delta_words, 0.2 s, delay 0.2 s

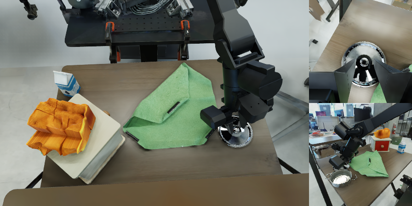R 230 540 199, 23 83 -51, -91 0 -41, 36. Camera 563, 0 89 45, 100 0 0

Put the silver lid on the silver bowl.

R down 3 tipaway 0 close 34
